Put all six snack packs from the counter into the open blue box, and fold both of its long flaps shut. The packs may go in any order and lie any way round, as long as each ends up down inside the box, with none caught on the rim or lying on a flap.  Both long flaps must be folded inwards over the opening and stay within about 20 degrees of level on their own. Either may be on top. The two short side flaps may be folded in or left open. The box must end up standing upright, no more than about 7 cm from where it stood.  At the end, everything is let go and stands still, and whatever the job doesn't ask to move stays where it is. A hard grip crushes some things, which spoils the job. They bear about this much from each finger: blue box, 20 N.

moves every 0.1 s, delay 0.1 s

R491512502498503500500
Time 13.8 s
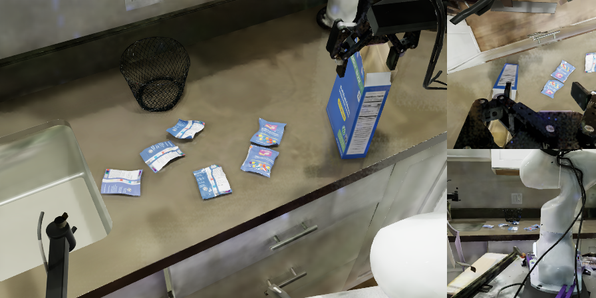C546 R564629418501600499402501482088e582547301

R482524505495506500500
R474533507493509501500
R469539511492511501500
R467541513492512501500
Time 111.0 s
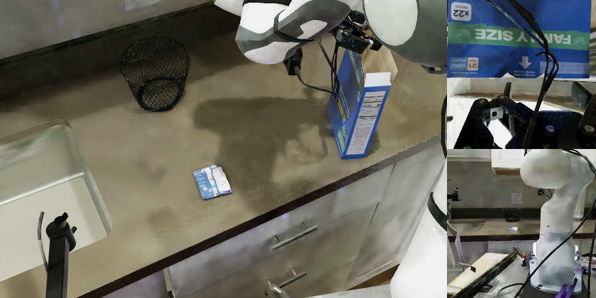C546 R581636459591539511488500599088e559550356

hold
hold
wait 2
R488492498496496502500
R476485496491492505500
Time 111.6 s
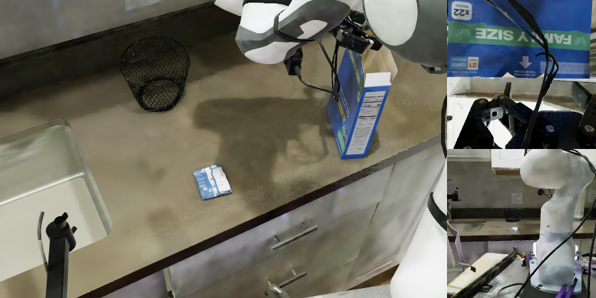C546 R580636459591539512487501599088e560550356

R464488493487488508500
R457494488484486511500
R455505485482485512500
R455514484482483513500
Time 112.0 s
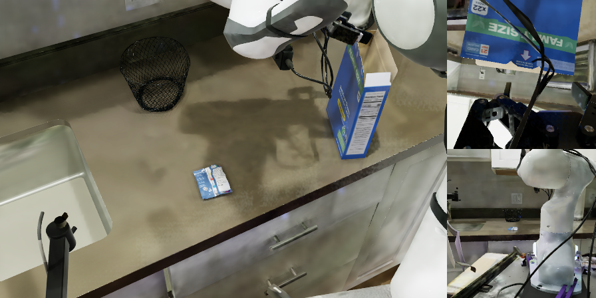C546 R569633458587547517474515595088e561548353

R456523484481483513500
R458528482481483513500
R471522484487488510500
R472523484487488510500
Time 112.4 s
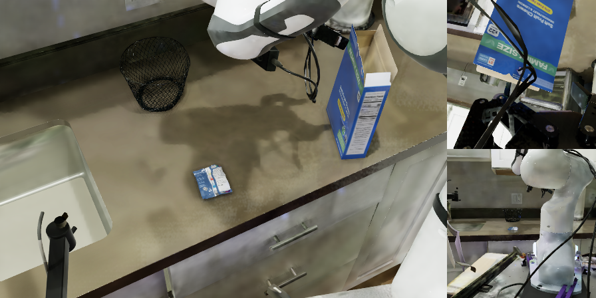C546 R558638456579557520458526587088e561547351

R470525483486486511500
R476521484489489510500
R473522482488488511500
R469525480486487512500
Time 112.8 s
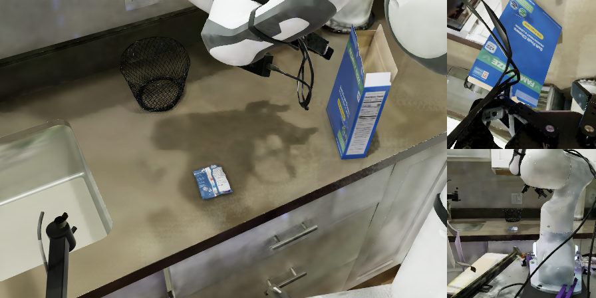C546 R550644454572566522446533577088e561547350

R475520482489489510500
R473522481488488510500
R470525480487487511500
R476521482489490510500
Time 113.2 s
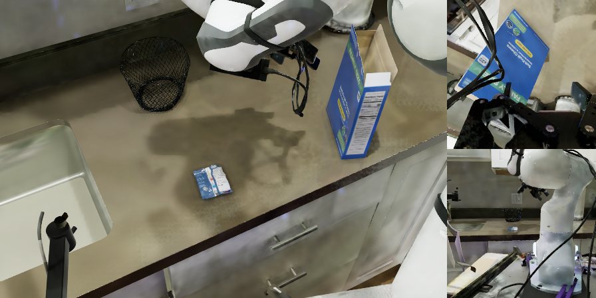C546 R542650451564574522434537565088e561547349

R474522480488489510500
R471525479487487511500
R476521482490490510500
R474523480489488511500
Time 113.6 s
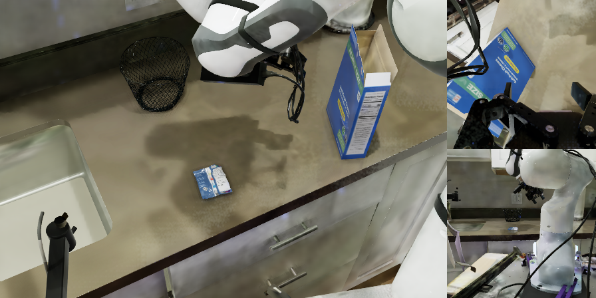C546 R534657447554582519423539550088e561547349

R471526479487487512500
R478521482490490510500
R476523481489489510500
R472526479487487511500
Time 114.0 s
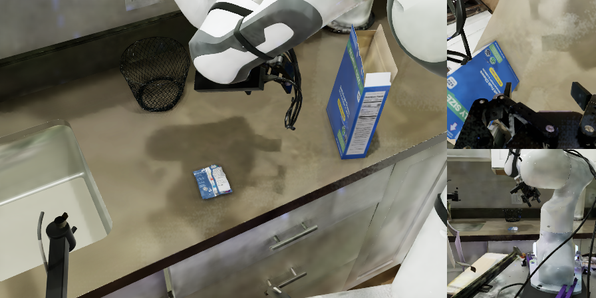C546 R527662444545588516415537537088e561547349

R467530476485485513500
R465533475484484513500
R465534475484484514500
R465534475484483514500
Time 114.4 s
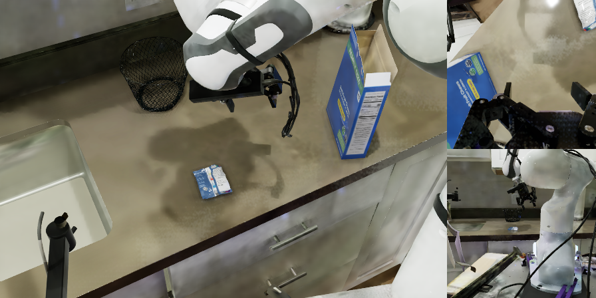C546 R518669438533594509406531517088e560548350

R466533475484483514500
R466531474484484514500
R467529475485485513500
R471525478487487511500
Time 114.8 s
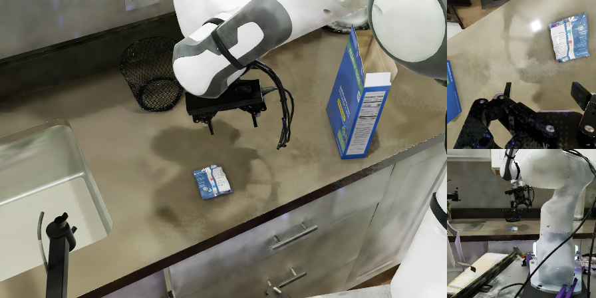C546 R507678430519598498402519495088e557549352

R475522482489489510500
R483515489493494507500
R485512492494495506500
R485510494494496505500
